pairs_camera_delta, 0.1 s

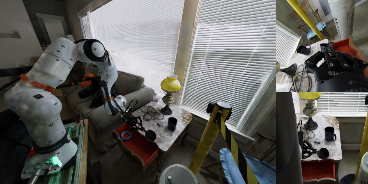R 34 297 786, 79 61 -11, -61 75 -25, 20. Camera 744, 0 -89 -45

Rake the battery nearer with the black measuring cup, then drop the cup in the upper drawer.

position x=-17 y=+5 z=-19 rotation rx=-12.5 ry=-4.5 rz=+5.7 grip=-20
